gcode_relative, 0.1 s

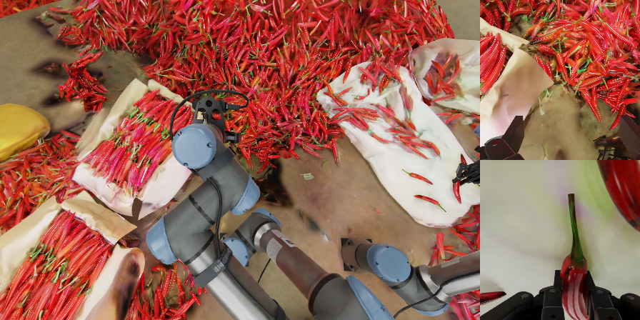R 343 -772 51, -38 20 -90, -47 -88 0, 20. L 377 334 423, 49 -1 -87, -2 -100 0, 88. Camera 98 248 1024, 31 2 -95, 4 -100 -1

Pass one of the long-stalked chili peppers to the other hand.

T1 G91 G1 X-0.4 Y1.4 Z5.9 A0.0 B0.0 C0.0 S20.0
